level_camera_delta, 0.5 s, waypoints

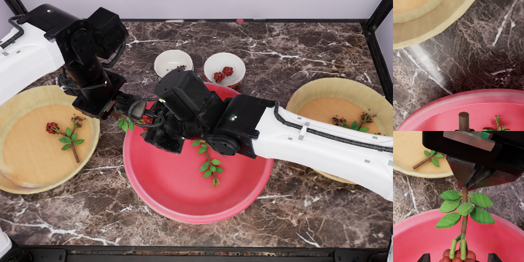R -103 535 274, -68 66 33, 27 -19 94, 48. L -189 564 315, 9 99 -6, 45 2 89, 6. Camera 706, -1 90 44, 100 1 0

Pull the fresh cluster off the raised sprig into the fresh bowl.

R501495498500500500483 L500500500500500500494
